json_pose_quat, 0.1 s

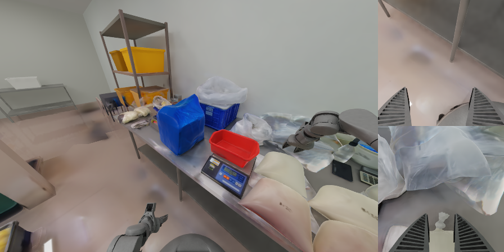R 583 -636 139, 45 -33 -83, -61 -79 -1, 50. L 344 232 -227, 51 1 -86, 0 -100 -1, 119. Base. Camera 50 25 623, 86 1 -51, 1 -100 0
{"right": {"position": [0.583, -0.636, 0.139], "rotation": [0.087, 0.906, -0.309, 0.276], "gripper": 0.050}, "left": {"position": [0.344, 0.232, -0.227], "rotation": [0.004, -0.964, 0.002, -0.264], "gripper": 0.119}, "base": [0.000, 0.000, 0.000]}

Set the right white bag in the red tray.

{"right": {"position": [0.577, -0.638, 0.147], "rotation": [0.089, 0.908, -0.296, 0.282], "gripper": 0.051}, "left": {"position": [0.344, 0.232, -0.226]}}
